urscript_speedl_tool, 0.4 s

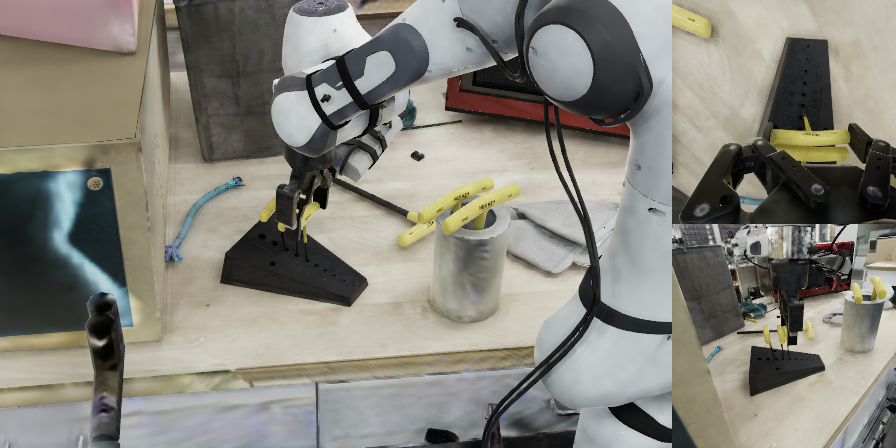R -42 891 1153, -6 100 3, -45 0 -89, 79. Camera 996, 0 61 79, 100 0 0

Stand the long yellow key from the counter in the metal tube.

speedl(in_tool([0.004, 0.001, -0.001, 0.00, 0.00, 0.00]), a=5)
rq_move(0)
